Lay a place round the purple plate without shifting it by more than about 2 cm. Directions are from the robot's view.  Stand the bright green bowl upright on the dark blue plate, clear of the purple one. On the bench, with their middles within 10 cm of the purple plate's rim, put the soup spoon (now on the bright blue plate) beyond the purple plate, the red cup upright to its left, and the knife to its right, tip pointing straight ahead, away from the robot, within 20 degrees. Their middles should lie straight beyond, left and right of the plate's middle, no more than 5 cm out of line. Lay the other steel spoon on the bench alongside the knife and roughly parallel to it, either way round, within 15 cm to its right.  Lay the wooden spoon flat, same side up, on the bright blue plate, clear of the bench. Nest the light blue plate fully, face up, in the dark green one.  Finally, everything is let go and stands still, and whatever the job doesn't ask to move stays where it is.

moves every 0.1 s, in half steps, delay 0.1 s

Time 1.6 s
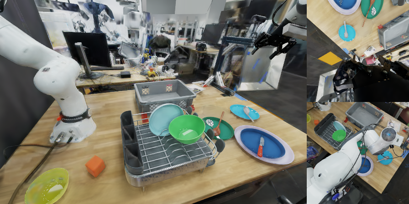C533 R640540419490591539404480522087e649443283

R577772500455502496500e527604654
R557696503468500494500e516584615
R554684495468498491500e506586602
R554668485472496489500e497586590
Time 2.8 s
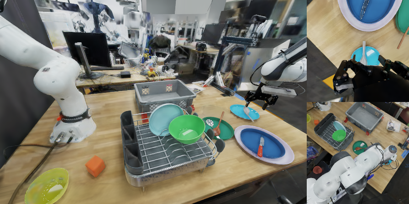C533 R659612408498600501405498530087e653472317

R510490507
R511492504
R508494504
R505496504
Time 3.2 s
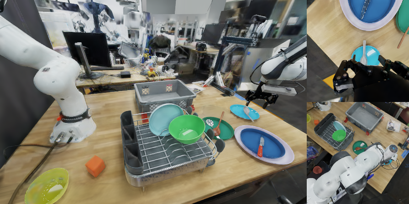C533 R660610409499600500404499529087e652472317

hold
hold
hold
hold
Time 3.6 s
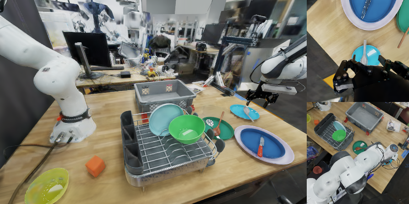C533 R660610410500600499404500528087e652472317

hold
hold
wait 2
R501518504501498502460
R499534508501498502460
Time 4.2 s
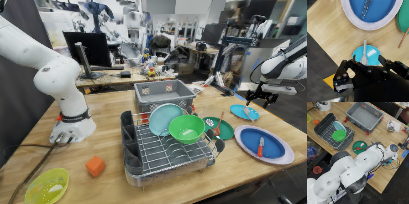C533 R660610410500600499404500528086e652472318

R498550511501498502460
R497560517503496500460
R497564522503496500469
R496564528506496501478
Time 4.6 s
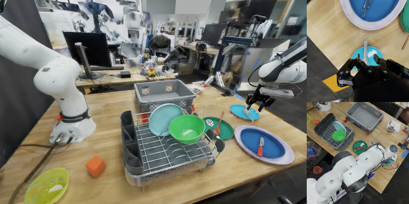C533 R660616409500600498404500528053e652476320

R496560525506496501487
R498558521506496501500
R497546517
R499536516
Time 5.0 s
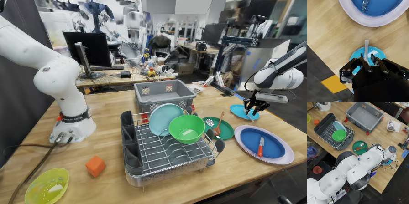C533 R660625411500600497404501527036e652483323

R498522514
R498514514
R498508511
R498506511
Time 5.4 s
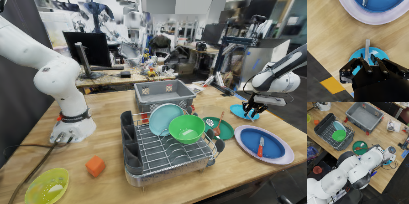C533 R660629411500600497404501527036e653486325

R497504510
R499502508
R499502508
R499502508
R499502506504498502464
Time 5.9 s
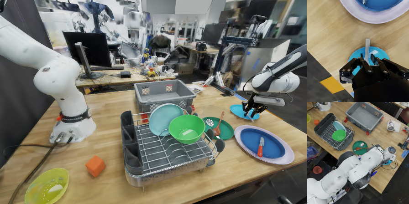C533 R660629412500600498404500526036e653486325

R497502502503500500464
R497500500501500502466
R497500500501500502475
R498500497500500500484
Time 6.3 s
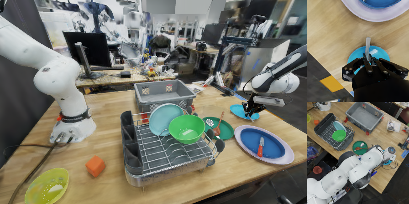C533 R660629413500600500403500526016e653486325

R498498497500500500485
R498498497498502501485
R498498497
R498498497
R498498497
R498498497
R498468497
R498438497
R499410496
R500388490
R501408484
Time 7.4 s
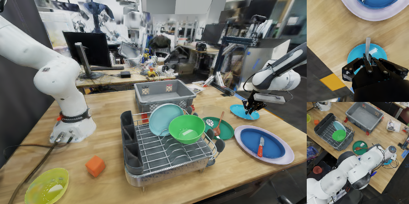C533 R659626415500600501403500526015e653485324

R499438478
R499468476
R499488476
R500494480
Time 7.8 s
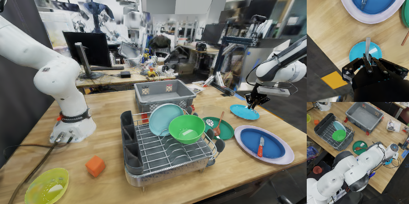C533 R659615415500600501403500526015e652478321

R501492484
R500488490
R500486493
R499490496
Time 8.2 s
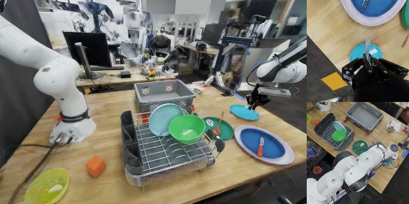C533 R660615413500600500403500526015e652477321

R498494497
hold
hold
R498504501
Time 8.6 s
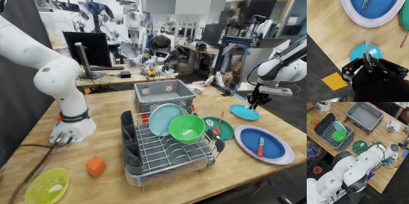C533 R660614412500600499403500526015e652476320

R500504503
R501502504
R501502504
R501502504
R501502504
R501502504
R501502504
R501502504
R501502504
R501502504
R501502504
R501502504
R493502500500482497490
R486502498500466493490
R481502494497452490490
R478502491498444487490
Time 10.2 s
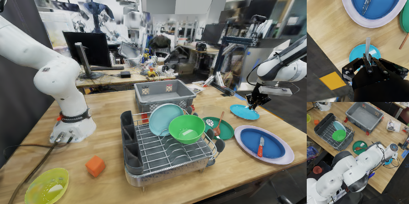C533 R658614412500600499402501520015e652476320

R478502487497440485490
R480502483494440485490
R482502479494438485490
R482500479494438485490
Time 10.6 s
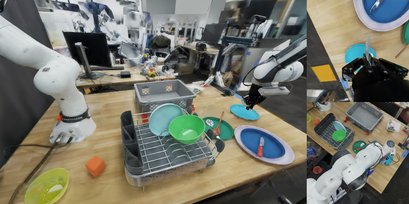C533 R654614412507600499400506494015e649476320

R482498476494438485490
R482496476494438485490
R482494476495438486490
R481492474495438486490
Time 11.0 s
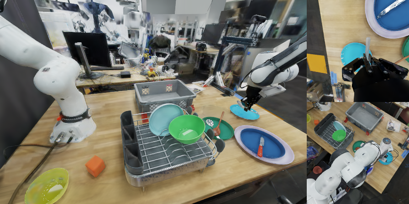C533 R651615411513599499407512466015e647476320

R482490476497438485490
R481488477497438485490
R479486478498438487490
R479486478498438487490
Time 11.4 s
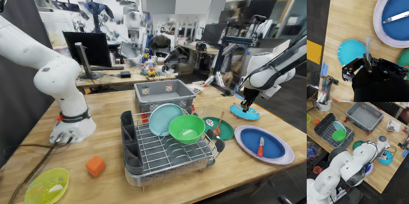C533 R647616409520598500421516441015e644475319

R479486478498438487490
R481486477498438487490
R481488477498436487490
R481488477498436487490
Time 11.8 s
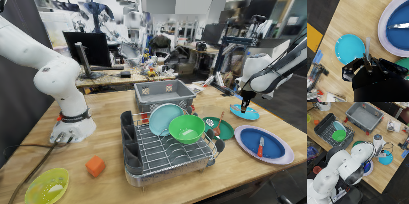C533 R643616407525597504441519422015e642474319

R481490477498438487490
R481492477498438487490
R482498479497438485490
R482502479497436485490
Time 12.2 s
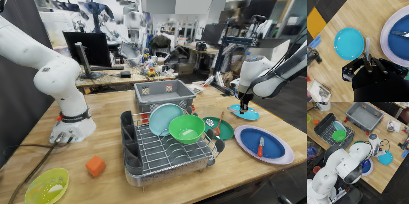C533 R640616406528595510466520408015e640473318

R482516479496438488490
R483526480497444490490
R490526483498456491490
R494530489498468494490
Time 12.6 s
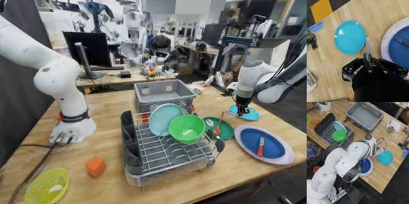C533 R636619403531594516492519402015e638473318

R498532494500478497490
R499530498500484497490
R501528502502488499490
R500526503502490499490
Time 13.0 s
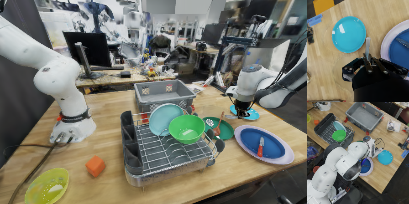C533 R636623402531594517500518402015e637475319

R499524508502490499490
R498522511502490499490
R498522511504490499490
R498518511504490499490
